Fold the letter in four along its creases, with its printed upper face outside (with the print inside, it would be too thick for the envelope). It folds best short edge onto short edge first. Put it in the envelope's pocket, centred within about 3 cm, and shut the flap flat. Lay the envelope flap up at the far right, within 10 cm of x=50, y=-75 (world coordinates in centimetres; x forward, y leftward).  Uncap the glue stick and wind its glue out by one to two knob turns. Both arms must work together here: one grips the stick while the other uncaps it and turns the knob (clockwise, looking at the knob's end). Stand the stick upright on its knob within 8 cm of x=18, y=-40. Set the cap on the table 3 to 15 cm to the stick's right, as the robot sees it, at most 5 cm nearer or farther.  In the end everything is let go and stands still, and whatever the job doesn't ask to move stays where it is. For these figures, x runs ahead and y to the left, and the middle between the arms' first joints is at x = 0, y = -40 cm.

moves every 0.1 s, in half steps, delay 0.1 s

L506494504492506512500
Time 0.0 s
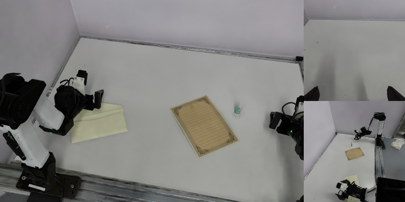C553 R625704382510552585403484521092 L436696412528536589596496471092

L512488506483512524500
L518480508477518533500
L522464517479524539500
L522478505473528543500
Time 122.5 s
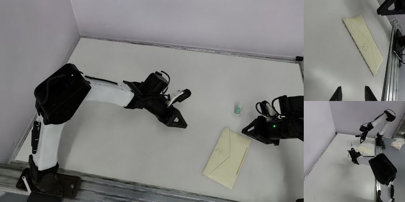C553 R579695360451578540419443512022 L526694367579557476522438424032

R502460572564462514509 L449408539577516456505
R506466564562464512506 L449410537579516456505
R506472556564464510508 L447416535579516458505
R511474550564466508505 L447422533579514460500
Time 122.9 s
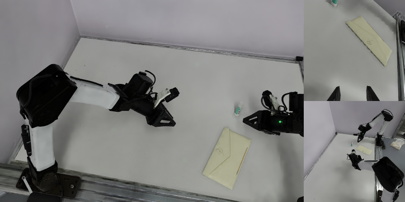C553 R583692371440562551423439484033 L514693369583554486511460409037

R511478544564466506508 L447428531581514462500
R513478542566468502506 L447432527581514464500
R513478538566468500509 L467428525567512468500
R513480532568470498506 L487422524551510471500
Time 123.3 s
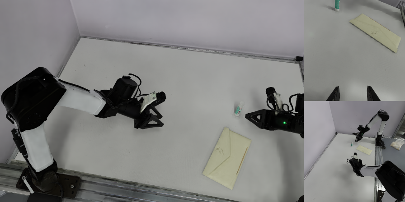C553 R587694376435550556426443465041 L506694370585552494505481402038

R513482528568470496508 L505420522539506473500
R513484522568472494505 L506424518529506475500
R513484520568472492508 L504426516525504477500
R514486516568474490506 L504428514523504479500
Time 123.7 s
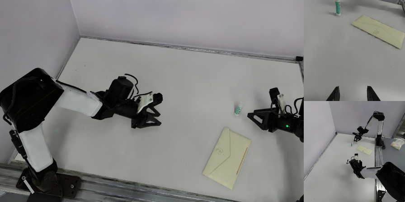C553 R591696380429536561429458443051 L505692372587549497502492400038

R514488512568474488509 L504434510519504478500
R514492508568476486506 L504450504512504484500
R508494506568476484508 L502476498506504490500
R502496504568478484505 L500496496
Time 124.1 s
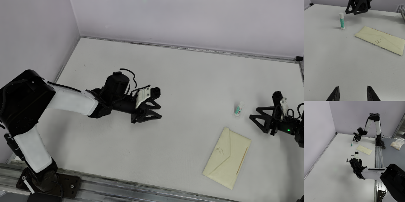C553 R594699382426525563432476431060 L505684374591542501501501400038

R492496506554482487500 L498504496
R486492508538486491500 L500506498
R484486510526490495500 L500506500
R484486512520492497500 L500506500
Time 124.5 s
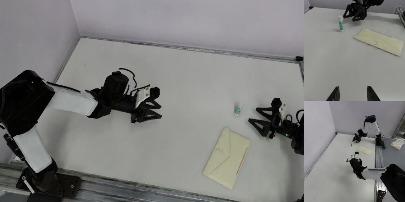C553 R594702383424517563435493424064 L505683373591541500499501400038

R484490510514492498500 L500504500
R482496510510492500500 L500504500
R480494513508494500500 L500504500
R482494516506494500500 L500504500
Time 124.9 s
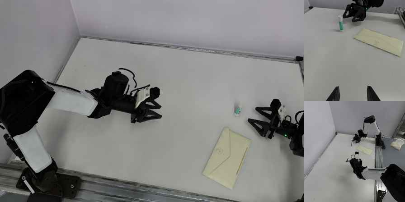C553 R594703383424515563436498423064 L505683373591541500499501400038

R486494516506496500500 L500504500
R492490516 L500504500
R494490514 L500504500
R494490514 L500504500
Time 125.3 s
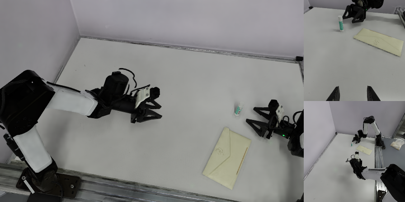C553 R592703383423514562437499422064 L505683373591541500499501400038

R494490514 L500504500
R494490514 L500504500
R494492512 L500504500
R498496508
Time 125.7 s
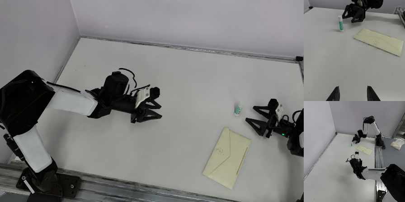C553 R592702384423513562437500422064 L505683373591541500499501400038

L500504500
hold
hold
hold
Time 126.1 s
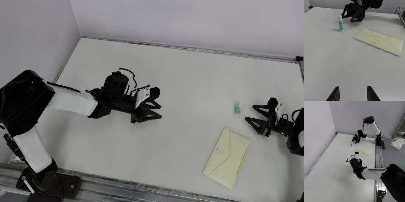C553 R592702385423513562437500422064 L505684373591541500499501400038

hold
R478506517
R453514535
R449516537
R453512533
R471504529
